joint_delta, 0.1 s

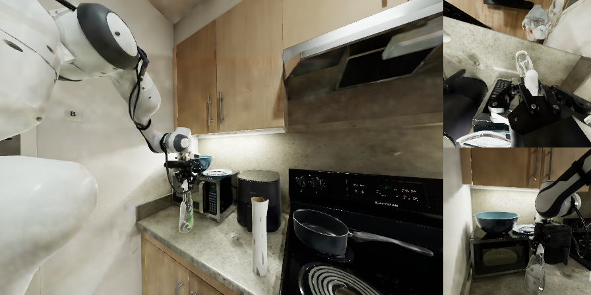R joints 42 16 -28 -118 11 139 5, 594 165 251, 11 3 -99, -7 100 2, 33. Camera 10 -298 483, 92 38 0, 38 -92 -2

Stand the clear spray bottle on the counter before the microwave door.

R534519494540475474605467
